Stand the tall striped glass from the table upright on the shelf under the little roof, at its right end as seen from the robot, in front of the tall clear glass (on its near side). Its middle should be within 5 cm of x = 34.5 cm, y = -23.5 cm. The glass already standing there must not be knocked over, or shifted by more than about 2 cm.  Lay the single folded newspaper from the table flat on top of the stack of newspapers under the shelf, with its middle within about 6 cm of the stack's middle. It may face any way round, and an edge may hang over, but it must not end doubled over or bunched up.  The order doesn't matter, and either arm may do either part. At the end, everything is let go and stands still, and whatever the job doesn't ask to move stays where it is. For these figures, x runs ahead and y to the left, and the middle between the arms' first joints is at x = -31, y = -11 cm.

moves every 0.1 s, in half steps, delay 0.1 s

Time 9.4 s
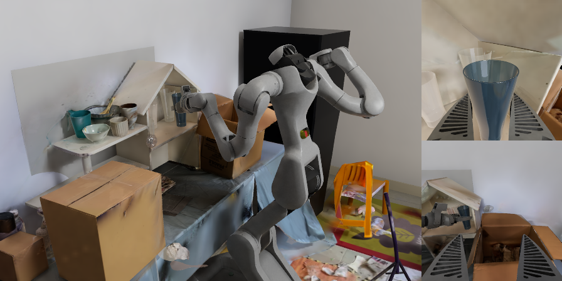C520 R565596752427540556561502579119e677621677 L459643771473535590595493531084e515652631

L497490500
L500488503
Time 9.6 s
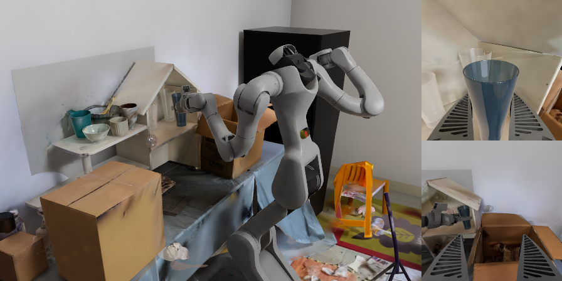C520 R565596752427540556561502579119e677621677 L459643771473535590595493532084e515652631

L501492502
L501494502
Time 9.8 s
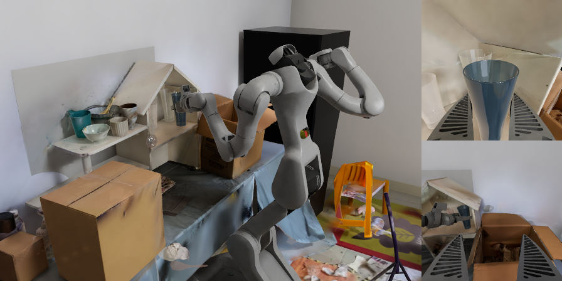C520 R565596752427540556561502579119e677621677 L459643771473534590595493532084e514652631

L501496502
hold
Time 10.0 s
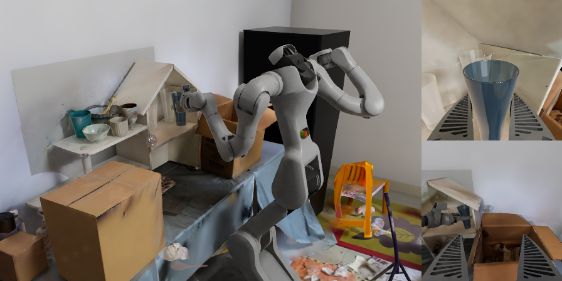C520 R565596752427540556561502579119e677621677 L459642771473534590595493531084e514652631

hold
hold
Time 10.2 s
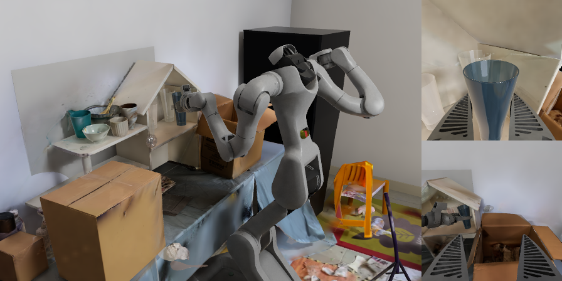C520 R565596752427540556561502579119e677621677 L459642772473534590595493531084e514652631

hold
L500504500
L500508500
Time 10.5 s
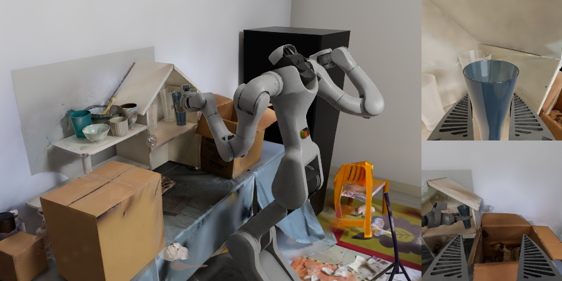C520 R565596752427540556561502579119e677621677 L459642772473534590595493531084e514652631

L500510500
L502516499
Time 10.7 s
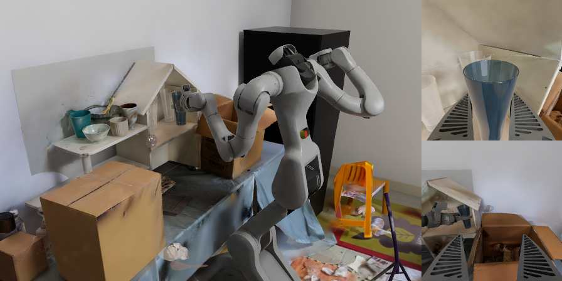C520 R565596752427540556561502579119e677621677 L459642772473533590595494531084e514652631

L500518497
L500518497
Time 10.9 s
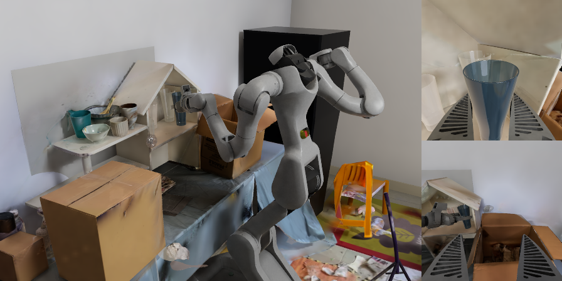C520 R565596752427540556561502579119e677621677 L459642772473533590595494531084e515653630

L500518500e492502486
L500518500e490502483
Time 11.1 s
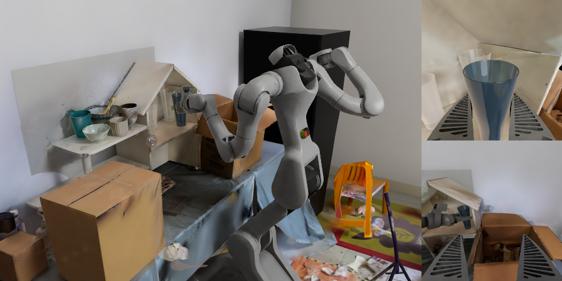C520 R565596752427540556561502579119e677621677 L460643772473533590595493531084e515653630

L496516498
L496520495
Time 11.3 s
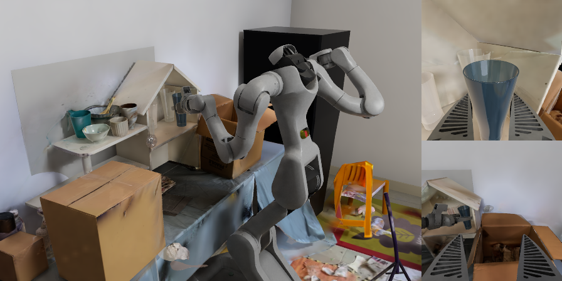C520 R565596752427540556561502579119e677621677 L460644772473533591595493531084e514653628

L500500500500500500500
hold
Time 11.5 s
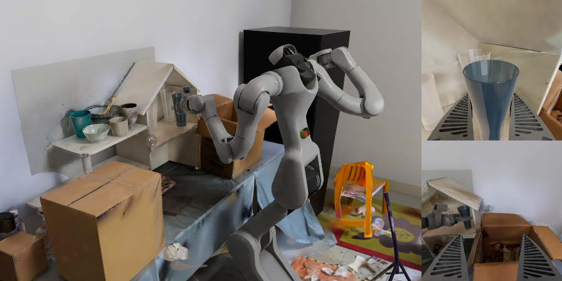C520 R565596752427540556561502579119e677621677 L459644772473532591595494531084e513653628

hold
L500504500
L500504500
L500504500500500500522
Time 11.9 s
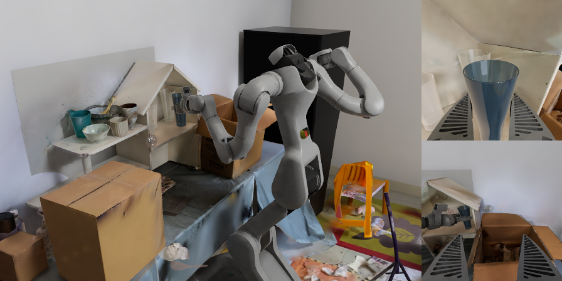C520 R565596752427540556561502579119e677621677 L459643772473532591595494531084e513653628

L500504500500500500522
L500504500500500500515
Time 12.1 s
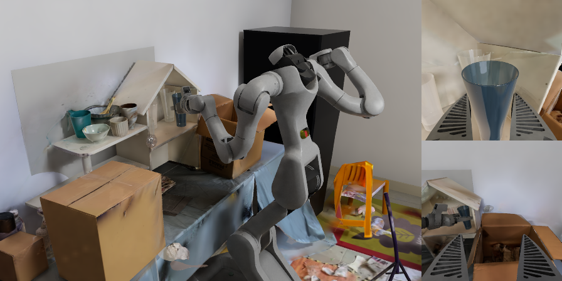C520 R565596752427540556561502579119e677621677 L459643772473532591595494531097e513653628

L499504498
L499504498
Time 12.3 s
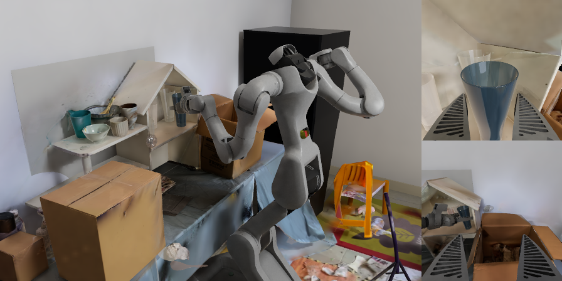C520 R565596752427540556561502579119e677621677 L459643772473532591595494531104e513653628

L500504500
hold
L510492467
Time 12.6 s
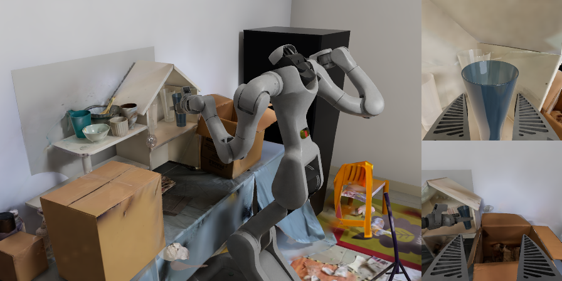C520 R565596752427540556561502579119e677621677 L460643772473532591595494531105e513653628

L519480436
L525478416
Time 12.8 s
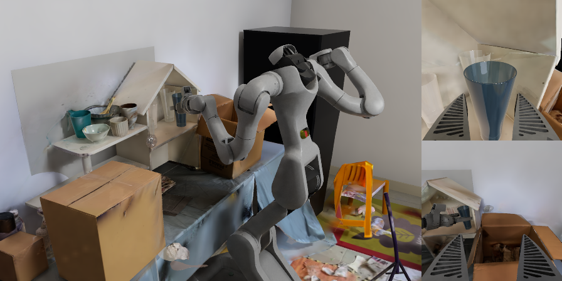C520 R565596752427540556561502579119e677621677 L461642768473532591595494531105e514654626

L523480415
L520482427
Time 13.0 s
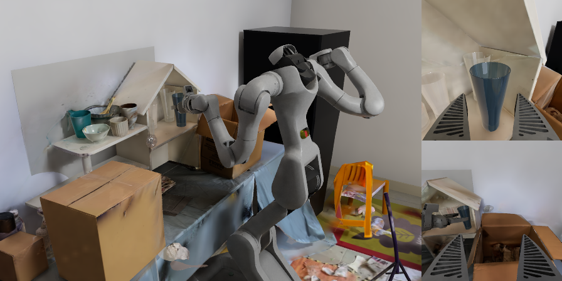C520 R565596752427540556561502579119e677621677 L463639760473532591595494531105e515656622

L517484437
L515490454
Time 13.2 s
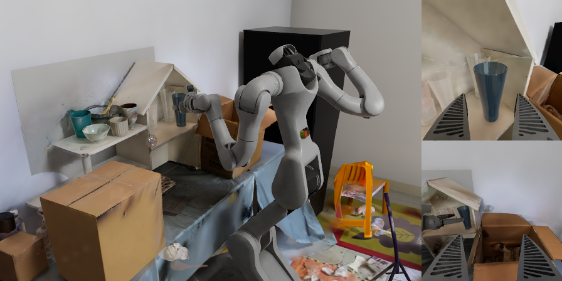C520 R565596752427540556561502579119e677621677 L465637754473532591595494531105e516657618

L512494466
L506498481
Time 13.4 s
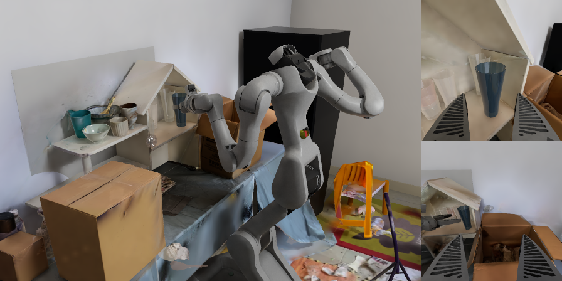C520 R565596752427540556561502579119e677621677 L466636750473532591595494531105e516657616

L501500492
hold
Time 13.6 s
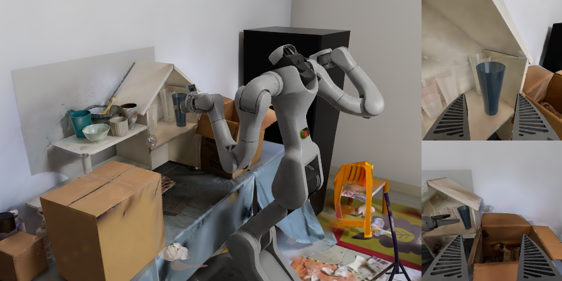C520 R565596752427540556561502579119e677621677 L466636748473532591595494531105e516658615

hold
hold
hold
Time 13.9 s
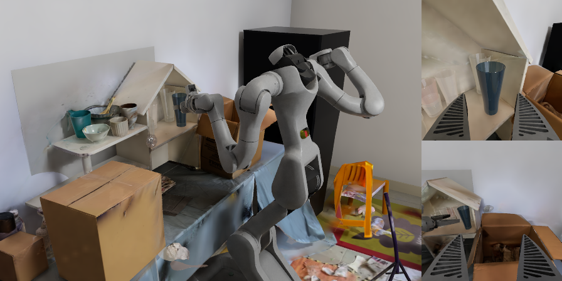C520 R565596752427540556561502579119e677621677 L467636748473532591595494531105e516658615

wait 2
L515536476491518512496
L528572454482534523500
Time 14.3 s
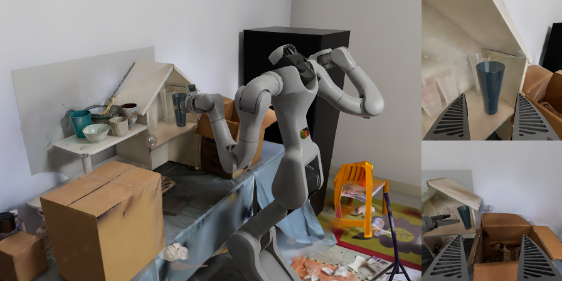C520 R565596752427540556561502579119e677621677 L468637747475533591596495528104e515657612

L529594438478540531494
L530596437477542532500
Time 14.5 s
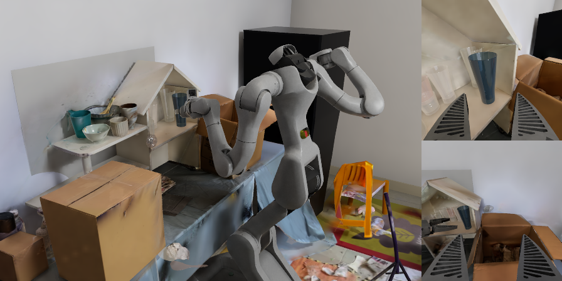C520 R565596752427540556561502579119e677621677 L471644743484536592599504516100e510656601

L530602437476542531494
L530600437477542530500
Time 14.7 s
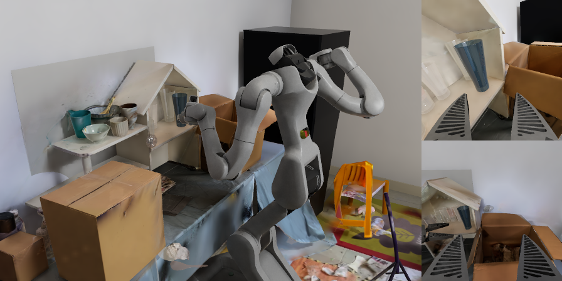C520 R565596752427540556561502579119e677621677 L474652737493542591599516500097e504652589

L532600436478542531494
L532598436478544531500
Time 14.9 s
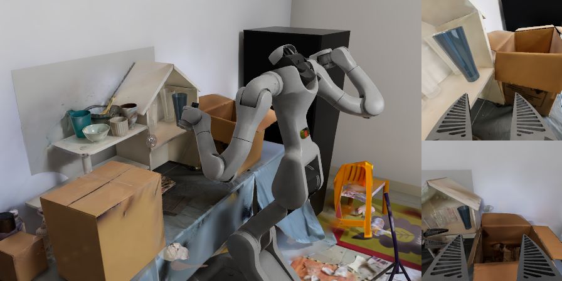C520 R565596752427540556561502579119e677621677 L478661731502548588596525484093e500647580

L530598437476544531495
L526598438477542532500
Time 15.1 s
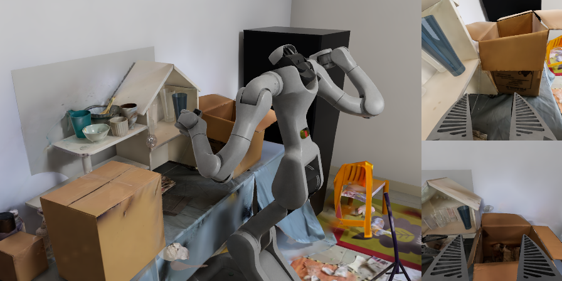C520 R565596752427540556561502579119e677621677 L482671725510555583589533468090e497641574

L514590442480544533494
L509588446478544531500
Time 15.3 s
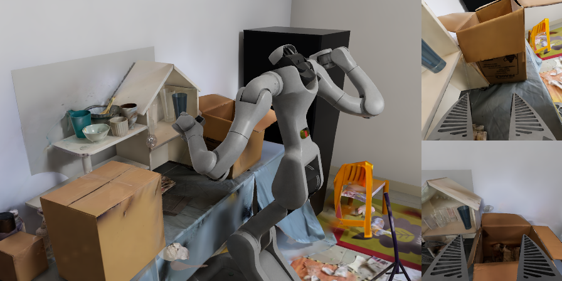C520 R565596752427540556561502579119e677621677 L485681719516562577579539452086e493636571

L494582452478544531494
L487576460480544533500
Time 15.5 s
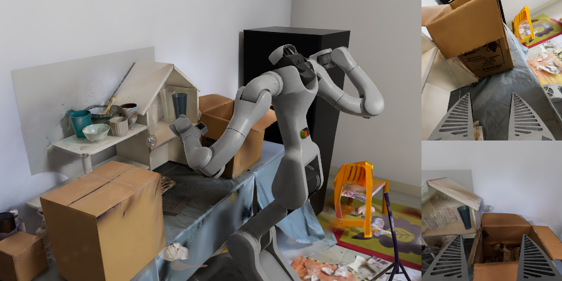C520 R565596752427540556561502579119e677621677 L487690714521570568566542437082e488632571

L473570468479542536490
L468568471479540536492e443458548
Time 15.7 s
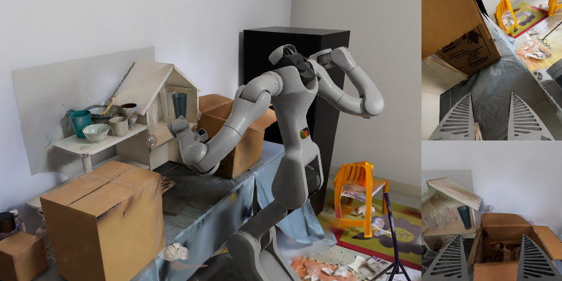C520 R565596752427540556561502579119e677621677 L487699710522578559550543425077e484629574

L454560479479540536488e443458558
L434554485479540538493
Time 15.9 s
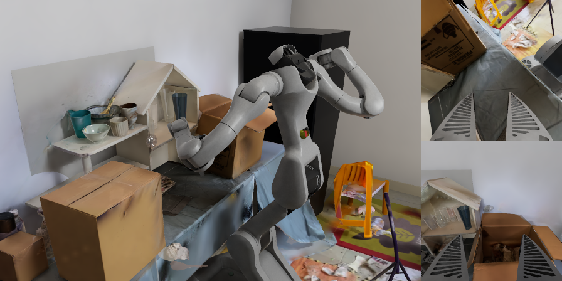C520 R565596752427540556561502579119e677621677 L486707706521585549534541415069e479626579

L431550495479540536489
L437548500480540533493
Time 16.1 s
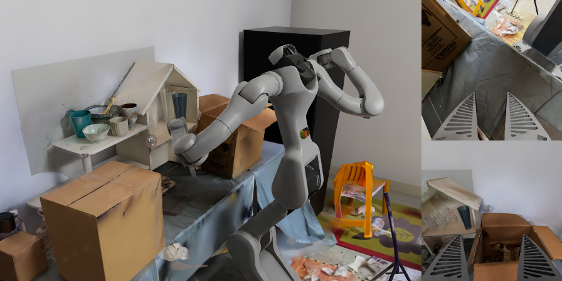C520 R565596752427540556561502579119e677621677 L480714703516591539517536408061e475623586

L434548502479542536488e461464587
L435550504479542536492e465460589
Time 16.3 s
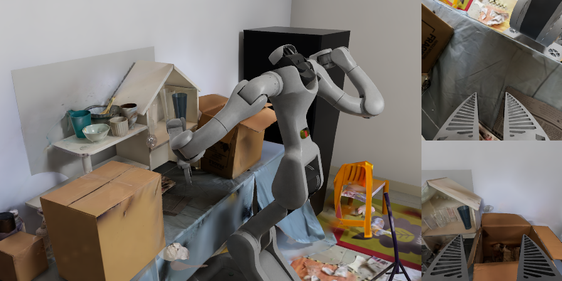C520 R565596752427540556561502579119e677621677 L475721701511595529499529404053e472622594

L426532511484534532488
L442526513486530525493
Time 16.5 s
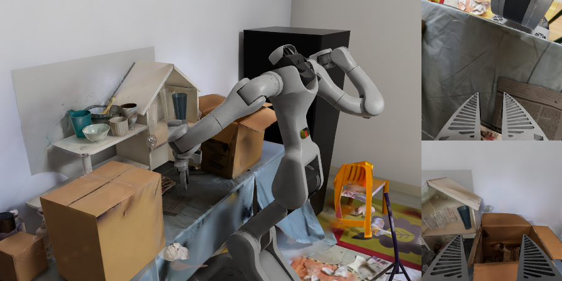C520 R565596752427540556561502579119e677621677 L468726701502598520483521404045e469618602

L465524506489524518500
L476518505492518513500e488474541
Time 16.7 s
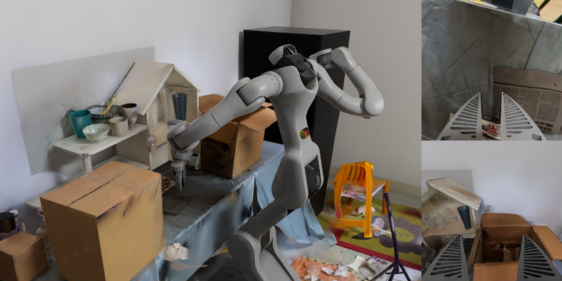C520 R565596752427540556561502579119e677621677 L463729701496599516473514405039e468617608

L490508503496510505500e491476524
L486492511
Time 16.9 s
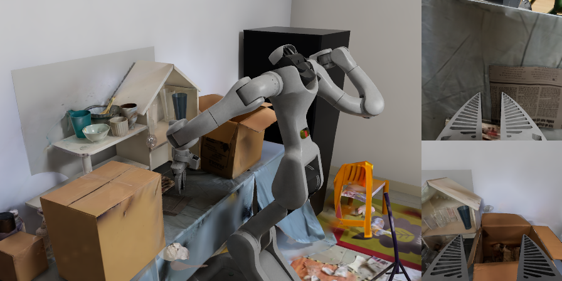C520 R565596752427540556561502579119e677621677 L462732700494599513467510406039e468616611

L496494508
L504500505
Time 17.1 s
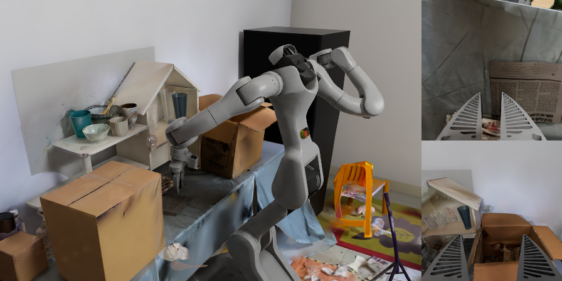C520 R565596752427540556561502579119e677621677 L461731701493599513467510406039e467615612

L504500505
L504500505
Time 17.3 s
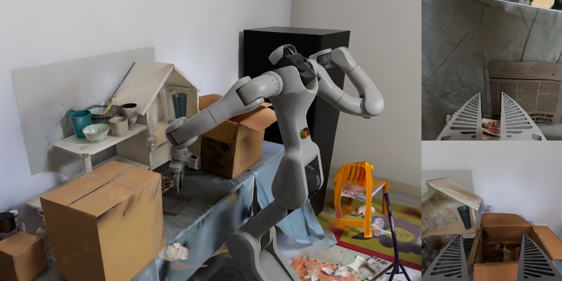C520 R565596752427540556561502579119e677621677 L461731701493599513467510406039e467615612

hold
hold
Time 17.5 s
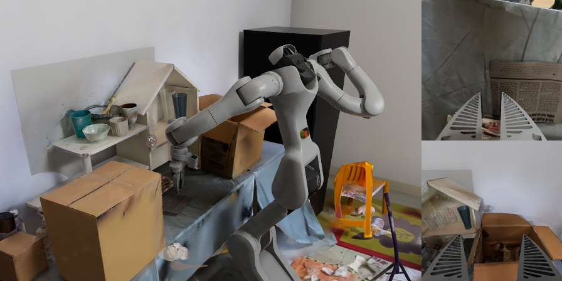C520 R565596752427540556561502579119e677621677 L461731701493599514467511406039e467614612

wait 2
L500504500
L498508501
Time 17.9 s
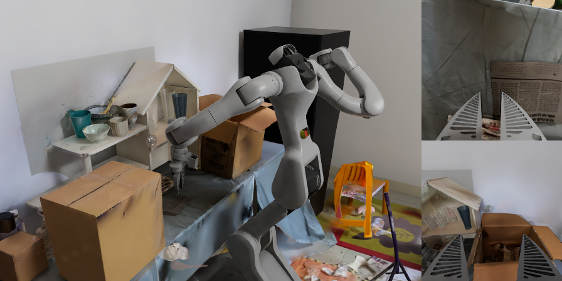C520 R565596752427540556561502579119e677621677 L461731702493599514467511406039e467614612

L500510503
L498508501
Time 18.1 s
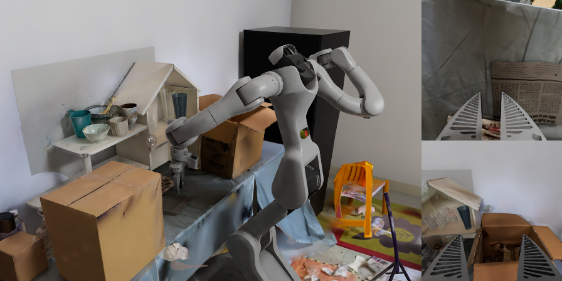C520 R565596752427540556561502579119e677621677 L461732702494599514467511406039e467615612

L497508502e492482513
L496512501e492478516
